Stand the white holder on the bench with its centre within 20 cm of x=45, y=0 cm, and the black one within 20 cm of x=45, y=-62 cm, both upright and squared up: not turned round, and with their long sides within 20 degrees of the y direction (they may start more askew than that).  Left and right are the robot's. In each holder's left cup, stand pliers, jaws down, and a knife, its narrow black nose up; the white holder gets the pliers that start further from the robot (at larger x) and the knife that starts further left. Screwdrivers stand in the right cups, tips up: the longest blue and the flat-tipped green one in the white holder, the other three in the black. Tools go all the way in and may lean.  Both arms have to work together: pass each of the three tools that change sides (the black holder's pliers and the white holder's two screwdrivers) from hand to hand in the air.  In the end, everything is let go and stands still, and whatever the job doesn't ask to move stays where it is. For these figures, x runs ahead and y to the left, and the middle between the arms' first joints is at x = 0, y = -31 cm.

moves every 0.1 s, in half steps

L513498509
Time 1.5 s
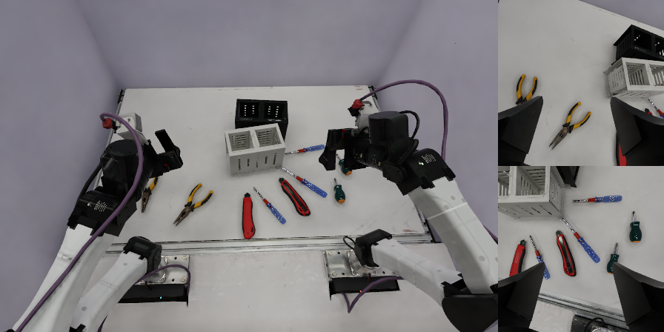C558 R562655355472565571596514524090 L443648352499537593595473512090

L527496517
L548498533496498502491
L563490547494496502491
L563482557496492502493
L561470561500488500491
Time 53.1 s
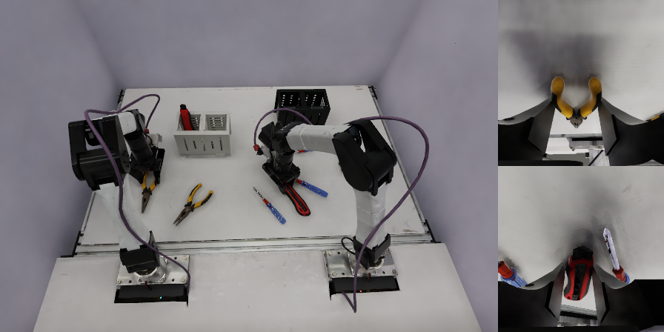C558 R536714359500600499578501562035 L415713365503600492600497502055

R506504494498502498467 L494508508502500504460
R504490496500502498467 L494508508502500504460
R504474498500502498467 L494508508502500504460
R502434500506506500490 L495476512
R500396502512508503490 L493446514
R498368508522510507490 L495432518512500505490
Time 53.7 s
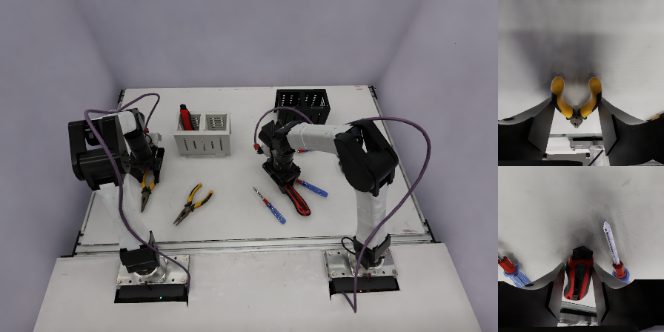C558 R535710359499600500579501561035 L414712367502600493600498502055

R501352514531512510490 L499426520522500503490
R507356516533514510490 L505424510528500502490
R513394509524514505490 L506428508526500501490
R517388523528518504490 L513416517538500502490
R518372537536520506490 L517410525548500501490
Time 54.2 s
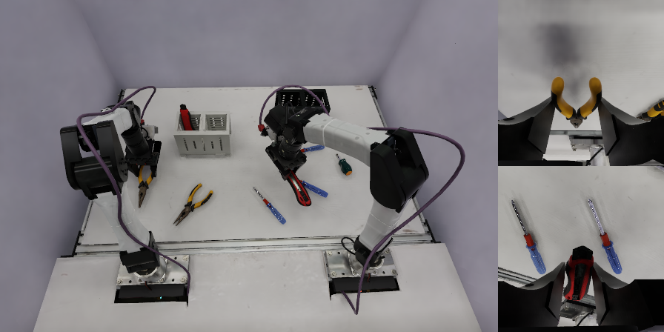C558 R534692361492599515582498557035 L414704368500600501600500502055

R520346563547522511490 L532396532556500501490
R517368555541518510490 L530408534550500499490
R522366565541520512490 L533398548554500497490
R530376576539522510490 L547396553556500497490
R533368594543524510490 L559382553560500495490
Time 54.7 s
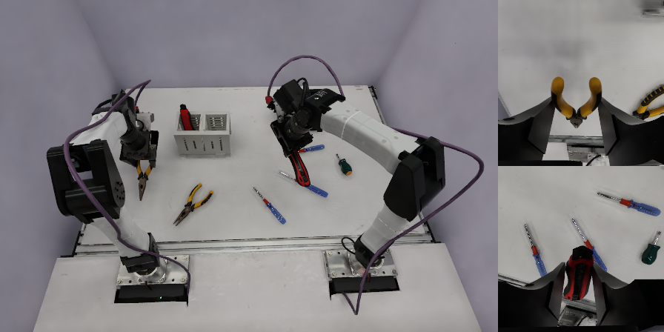C558 R534670373486591538587493548035 L417690371497596527600502502055

R532356614551526513490 L568360562568500496490
R533354622553524513490 L570344570572498496490
R531366628553524513490 L570342574572498494490
R528374641555522515490 L570344574572498494490
R518412611543516510490 L550374563558496495490
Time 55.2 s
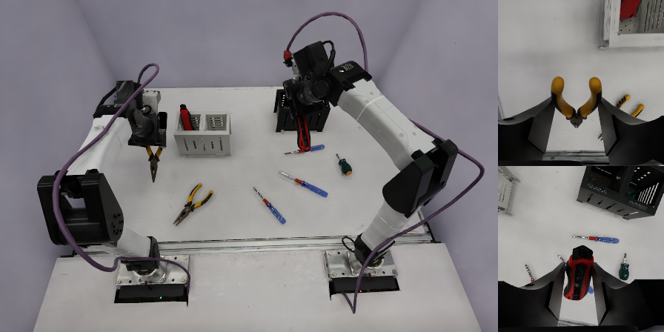C558 R538650391485578561593491535035 L428673378499585553600502500055

R516430601538514508490 L541374562556494497490
R513432593538514508490 L535372560556494497490
R512420604543514510490 L540362564560496497490
R515420595541514510490 L535366558558496497490
R516418601543516512490 L535358558562496495490
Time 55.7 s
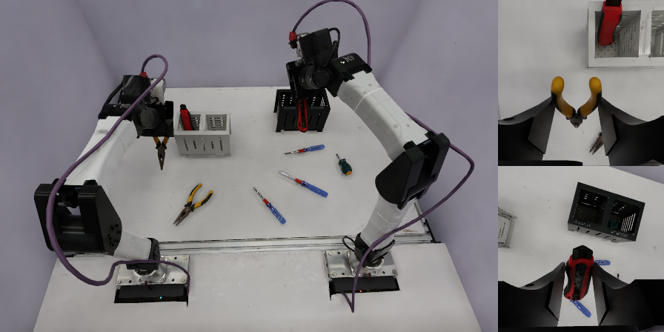C558 R539644407486567573596491528035 L434664384498574567600503500055

R516420603545516512490 L537354558564496494490
R516420613549518513490 L543348560566496494490
R515426593543514510490 L535364552558498495490
R514430569536512508490 L524378543550498493490
R514428573541512510490 L522372543554496493490
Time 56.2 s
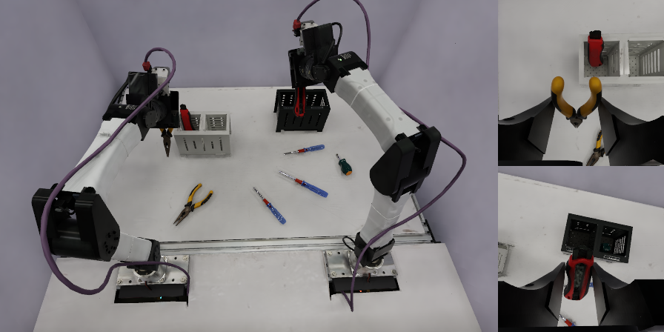C558 R540641419487557581597491522035 L439656389497564577600504501055

R513422591547516513490 L533360546562496493490
R515430585543516512490 L532364542560498493490
R519438587543516512490 L534362540562498493490
R517446593547518513490 L532364538566498492490
R518444605557520517490 L536364540572498492490
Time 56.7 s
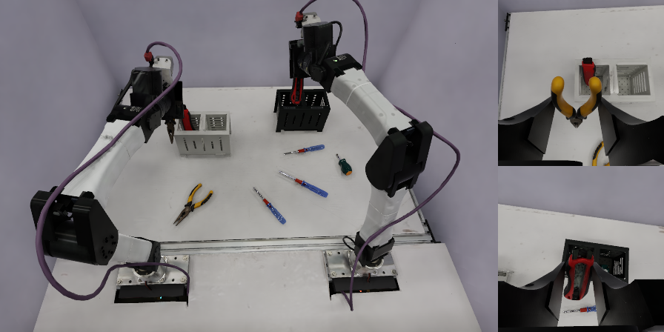C558 R539639429489546588598493516035 L442648394496551586600505502055

R519450593553520515490 L536376532568500492490
R519478581547518513490 L532378530572498492490
R518486565543516512490 L526376529576498492490
R517478551539514512490 L521380523572498492490
R518474539533512510490 L519386519576500492490
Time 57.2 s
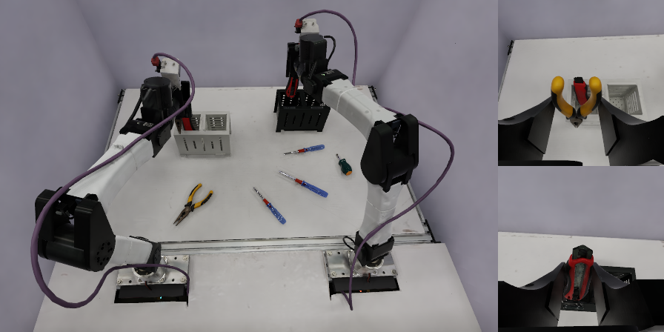C558 R539646441492529595600496509035 L448646399496530595600505502055

R520468531529512508490 L517390515580500492490
R521460523524510507490 L515402509570502492490
R521458519522510507490 L512402505560502491490
R521458517518510505490 L512394505551502489490
R521460515516508505490 L510404503545502489490
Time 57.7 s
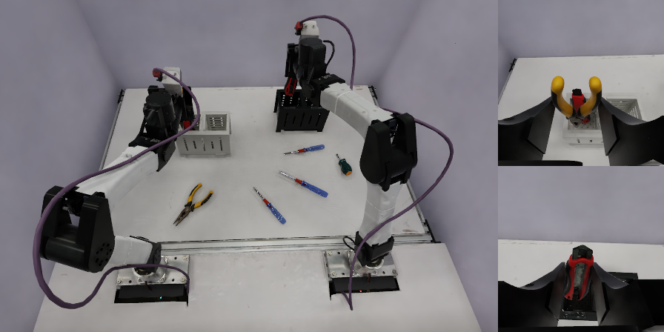C558 R539646443493525597600498508035 L448646401496513599600504503055

R521462515516508503490 L510422499538502492490
R521462515516508503490 L512434497532502492490
R519462513516508503490 L512438497530502494490
R521464513514508503490 L512434499530502492490
R521466513514508503490 L512434499528504492490
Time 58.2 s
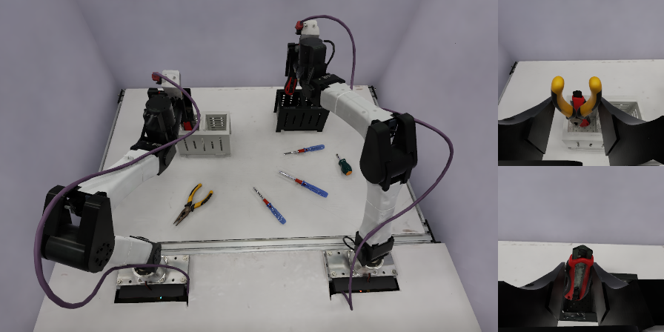C558 R539645443493524597600498508035 L448647401496510599600504504055

R519466513514508503490 L512432501528504492490
R521466513514508503490 L514432501528504494490
R521468513514508503490 L514434501526504495490
R519466513514508503490 L514434499526504495490
R519466513514508503490 L514436499524504495490
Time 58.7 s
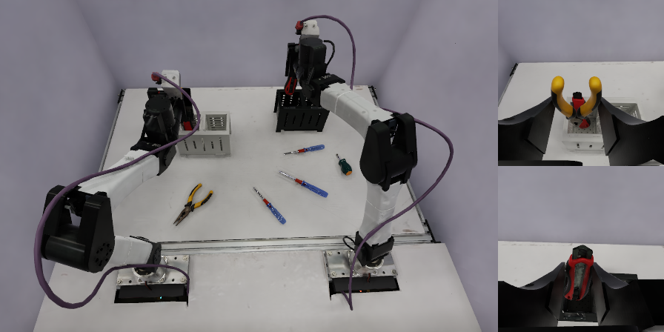C558 R539645443493524597600498508035 L448646401496508600600503504055

R519466513514508503490 L514436499524504493490
R521466513514508503490 L514436499524504493490
R519466513514508503490 L514436499524504493490
R519466513514508503490 L514436499524504493490
R519466513514508503490 L514436499524504493490
R519466513514508503490 L512438499524504493490
R519466511514508503490 L508444500522502495490
R519470511512506503490 L504452500518502495490
R514476507510504503490 L502460498514500495490
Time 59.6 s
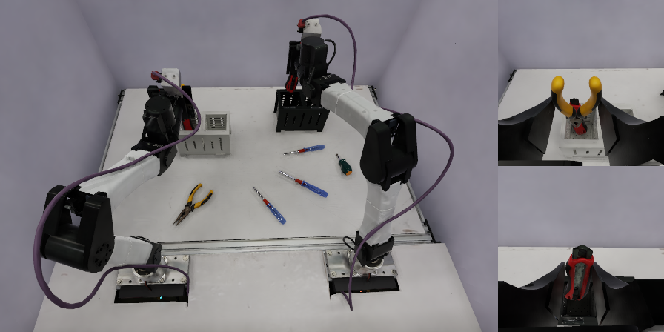C558 R541643444495520598600499505035 L449643401497503600600502503055

R510482505506504502490 L502464498512500497490
R506484504506502502490 L502466498512500497490
R504482502506502502490 L502466498512500497490
R504482502 L500466498512500497490
R504482502 L500468498512500497490
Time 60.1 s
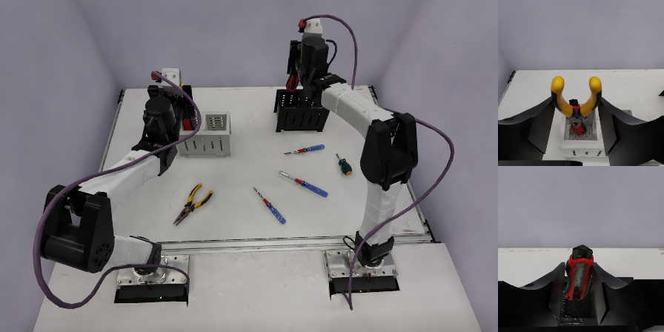C558 R541643445496520598600499505035 L450642401497502600600502503055

R504482502 L500468498510500497490
R504482502 L500470496510500497490
R504484502 L500470496510500497490
R504486502 L500470496510500497490
R504490500 L500470496510500497490
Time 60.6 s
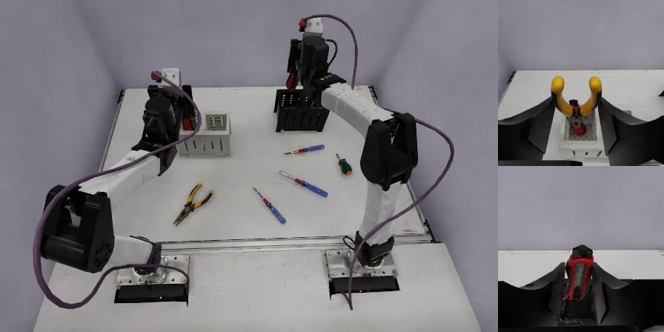C558 R541642445496518598600499504035 L450642401497502600600502503055

R504492500 L500470496510500497490
R504492500 L500470496510500497490
R504494500 L500472496510500497490
R504494500 L500474498508500498490
R504494498 L500482498
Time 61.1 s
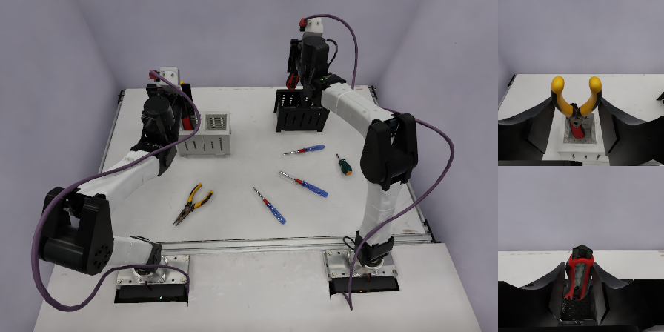C558 R541642445496518598600499504035 L450640401497499600600501503055

R504494500 L500490500
R502494498 L500494500
R502494498 L500494500
R504494500 L500494500
R504504500 L500502500
R504514498 L500510502498500500490
R504544498 L500534504496500500490
R504566498 L502560506492502500490
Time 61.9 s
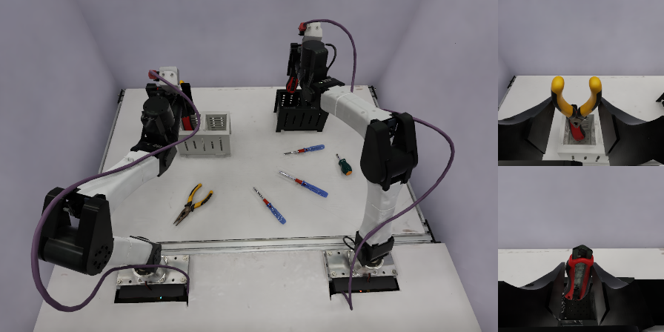C558 R542647444496519598600499504035 L450639401497498600600500503055

R504550500 L502560506492502500490
R502552504 L502576508490502501490
R500556508506500502490 L503584510492500498490
R498566508 L503592510492500498490
R498584506 L503604510492500498490
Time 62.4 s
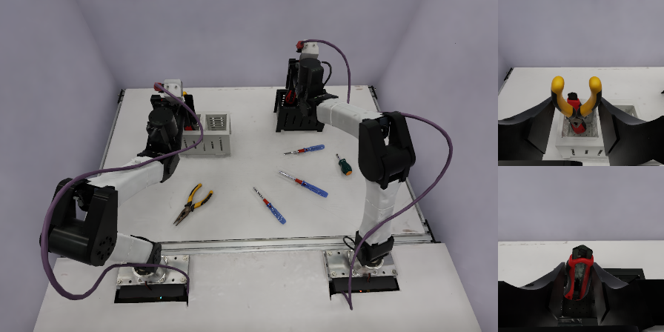C558 R542658444496519598600499504035 L450649401497500600600501503055

R498584506 L502606508
R498566506 L502592506
R498552506506500502490 L502590506
R498544506506500504490 L502584506
R498532506506500504490 L502572506506502496490
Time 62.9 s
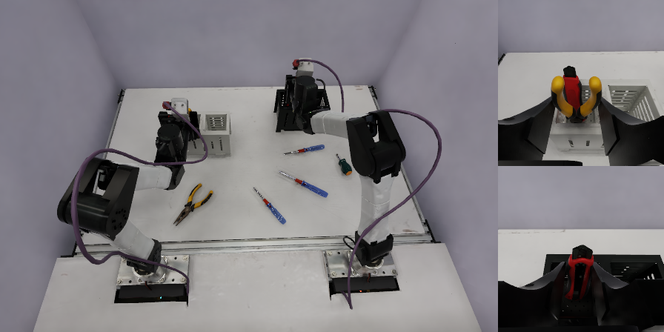C558 R542674444497520598600498504035 L450667401497504600600502503055

R500526506 L500566504
R498512504 L500544502
R500502504 L500526502506500496490
R500500502502500502520 L500516502
R500502502502500500520 L500516500
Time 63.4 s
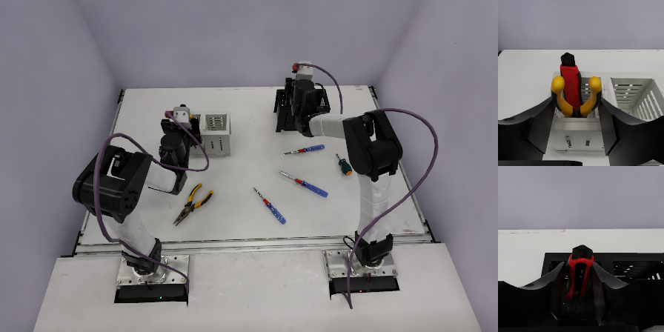C558 R542676444496517598600499504043 L450674401497500600600501503055

R500504502500500500519 L500522500
R500510500 L500526498494500500490
R502516498 L500530498492502500490
R502516498 L500532498492502500490
R502516498 L500532498492502500490
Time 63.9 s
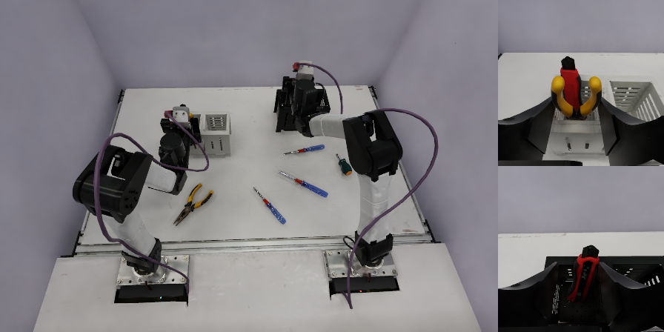C558 R542675445496515599600500504053 L450673401497499600600500503055

R502504492492498498500 L498532498492500500520
R501494486488498499500 L498532498492500500520
R502468470478498497500 L500522492488500501519
R504444456470498498500 L499518486482500501500
R502430458474498499500 L499522484478502501500
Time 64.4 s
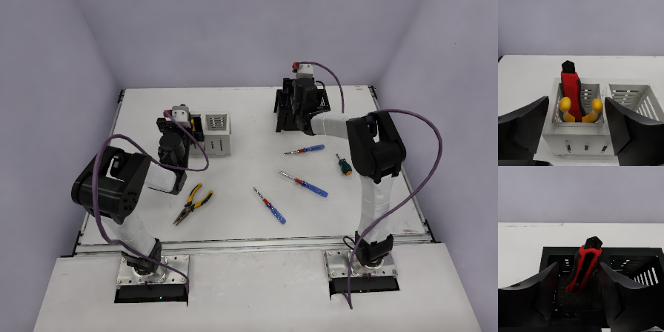C558 R543677442497523597600497504053 L450671401497497600600500503074

R505412442470498502500 L501498474472502502500
R506424426462496500500 L502488464462502500500
R517464403450494497500 L502494464460500502500
R524486391444492495500 L504502472462500502500
R524504398448492497500 L501538480460500504500
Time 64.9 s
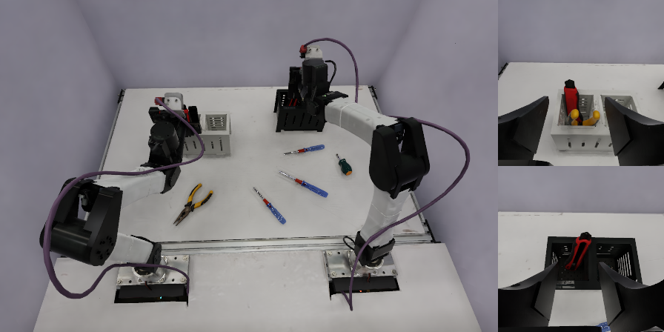C558 R546662431497540592600496505053 L450655396498499600600498502074

R535520400448492497505 L499574488458500504500
R543524401450492497505 L497574490464500504500
R547520401452492499505 L498554494474500501500
R550518399454492499505 L498540496482500501500
R552522397454492499500 L498532498484500501500
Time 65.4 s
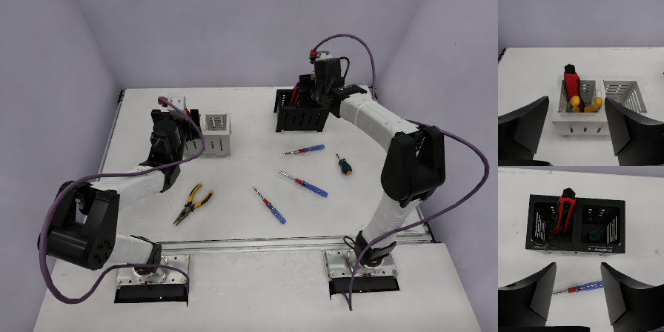C558 R555665418497560580600495508060 L450661395498510599600500502074

R554530393452492499500 L500528498486500501500
R539530410460492498500 L500528498486500501500
R541538408458490498500 L500528498486500501500
R543542405456488496500 L498528500486500501500
R554546397452488497500 L498526500486500501500
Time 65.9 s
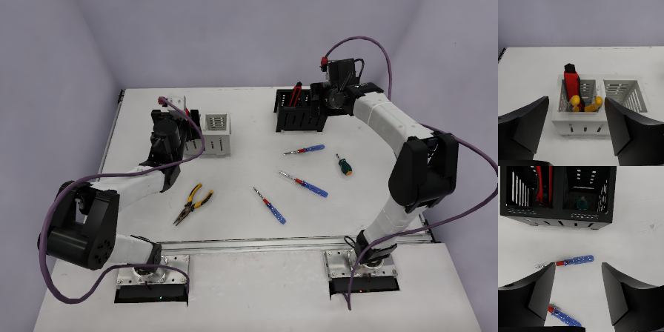C558 R564669408496573568599496510062 L450661395498511599600501502074

R543534411460490498500 L500526498486500501500
R543534409460490498507 L500526500488500501500
R541536408458488498507 L500524500488500501500
R550542399454488499506 L500524500488500499500
R560548396450490497500 L500524500488500499500
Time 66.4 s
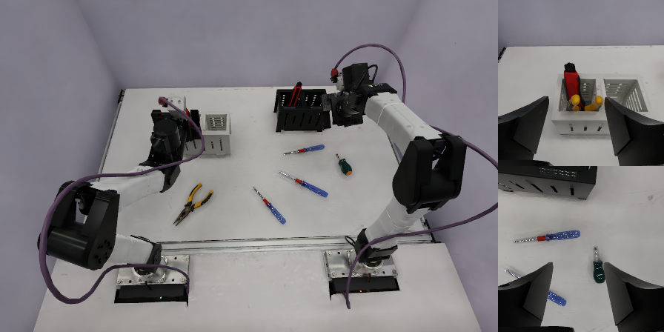C558 R575675399497584554599495513068 L450662395498511599600501502074

R560552394446488497500 L500524500488500501500
R548548399448488499500 L500524500488500501500
R545558401442486499500 L500524500488500501500
R545568403438486499500 L500524500488500501500
R531564414442488501500 L500524500488500501500
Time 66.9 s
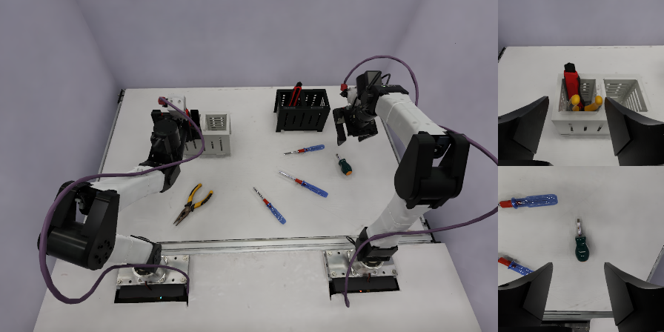C558 R587682390500593537598494516068 L450662395498511599600500502074

R526558422442490501500 L500524500488500501500
R516542433448490501500 L500524500488500501500
R509532443454490503500 L498520500490500501500
R505532448458492502500 L498518500492500500500
R501526450464494504500 L498516500
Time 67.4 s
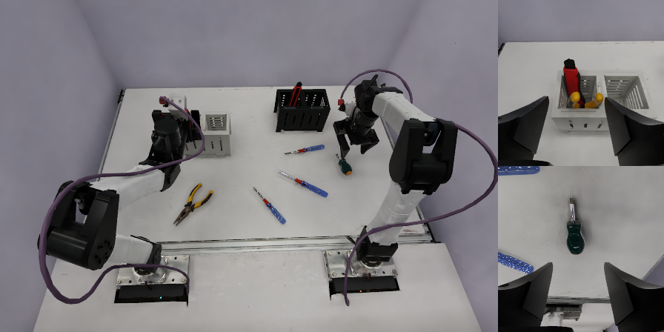C558 R592693383501599513598496522068 L450663395498515599600501502074

R500522456468496504500 L498512500
R500518460472498504500 L498510500
R498514462474498503500 L498510500
R498512462476498503500 L498508502
R496510464478498503500 L498508502
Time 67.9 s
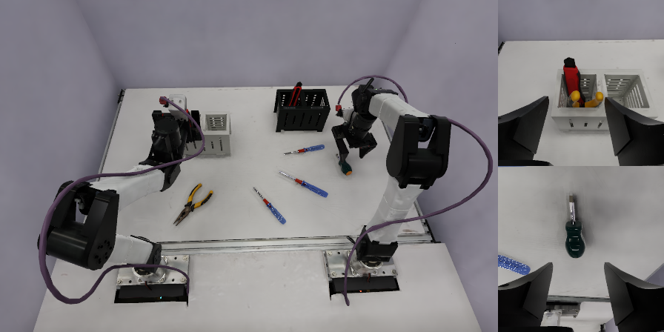C558 R592698382501600507597498523068 L450664395498515599600501502074

R496512464480500503500 L498508502
R496510466482500503500 L500508502
R496508466482500503500 L500508502
R496506466482500503500 L500508502
R496506464482500503500 L498508502
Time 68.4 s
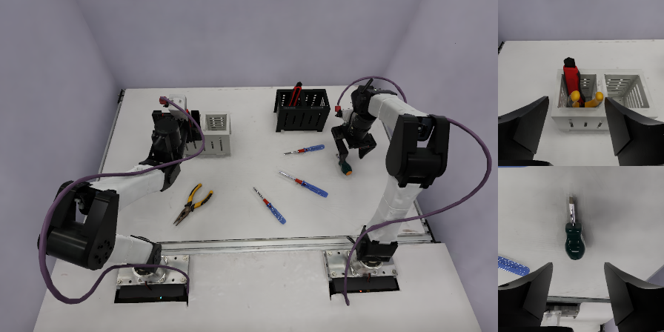C558 R592699382501600506597498524068 L450664395498515599600501502074

R496506464482500503500 L498508502
R496504464482500503500 L500508502
R496504464482500503500 L500508500
R496504462482500503500 L500508500
R496504462482500503500 L500508502
R496504464482500503500 L500508502
R496504462480500503500 L500508500
R496504462480500503500 L498508502
R496504462480500503500 L500508502
R496504462482500503500 L498508502
R496504464482500503500 L500508500
R496502464482500503500 L500508502
R496502464482500503500 L500508500
R496502464482500503500 L500508502
R496500464482500503500 L498508502
R496500464482500503500 L498508502
R496500468484500503500 L498508502
R496498470486500503500 L500508500
R496496472488500503500 L500508500
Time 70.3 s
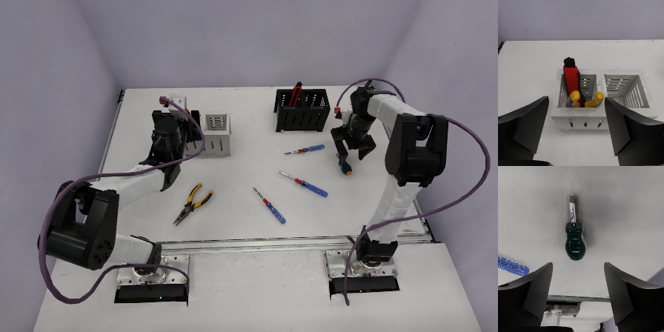C558 R592700382501600504597498524068 L450664395498515599600501502074

R496496472488500503500 L500508500
R496496472488500503500 L500508500
R496496472488500503500 L500508500
R496518470488496503500 L502504500496504498500
R496538472488492503500 L502502500496508498500
R497560474490490501492 L510494493490520499500
R495576482494490500492 L515484487488532497500
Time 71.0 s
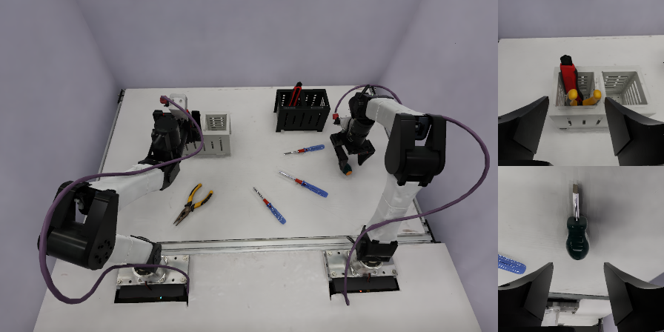C558 R592703378500600499597500526067 L451665395501518598600500499074

R496570494498492500493 L527472474486542497500
R494556504 L542460464486550495500
R495542512 L559462451482556495495
R495538510 L569468442478558497495
R494540504 L574476434476558499493
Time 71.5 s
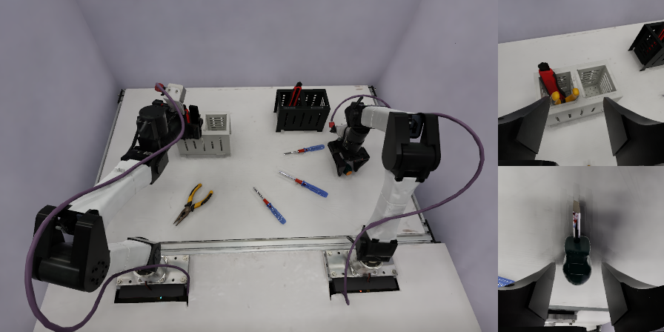C558 R593713377500600498596500528061 L458655390528525593596494472070

R494540500 L576480426474558501500
R494532500 L559492439480546501500
R494538500 L561492437480544501500
R494546498 L566490432482546501500
R494548500 L561488441484540501500
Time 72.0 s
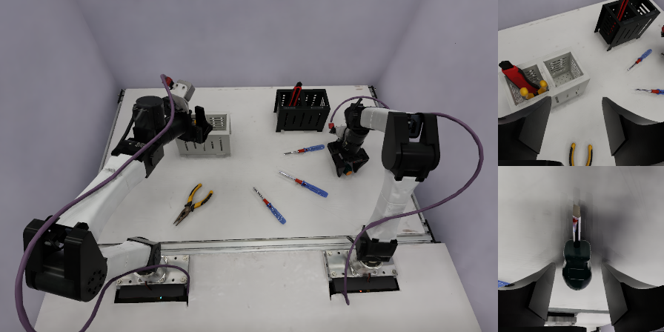C558 R593714377500600498596500528061 L468651381550534579586487451067

R494534500 L567476436488544501494
R494520500 L568476434486546501494
R494518500 L557480443488540501500
R492512498500498502460 L561480441488544499500
R494504500500498502460 L563492440484548499500
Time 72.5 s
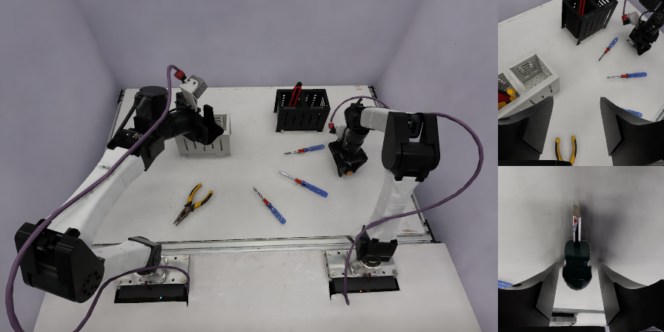C558 R593714377500600498596500528051 L478644374565537567575483436062

R494504500500498500460 L571498438480556499500
R494504498500500500468 L573500442478560499500
R494490500500500500467 L563508450476558499500
R494476502500500502467 L553514453478556499500
R490448505504496506490 L540516460482548499500
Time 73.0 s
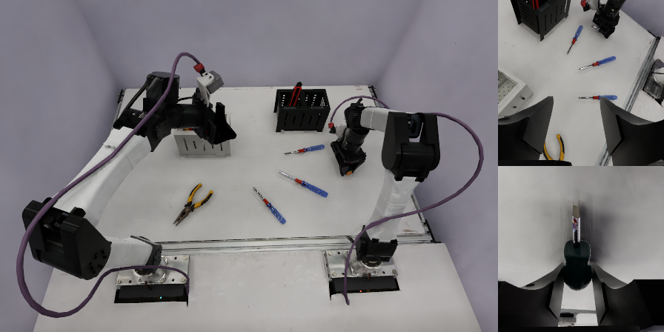C558 R593714377500600498596500529034 L489641367582541540553473420062

R487418511511494509490 L530516464486540499500
R489420513510494507490 L520514469490530499500
R476404509521488515490 L515510475494522498500
R466398504527482523490 L511508479496516498500
R468418498523484521490 L509508483498512498500
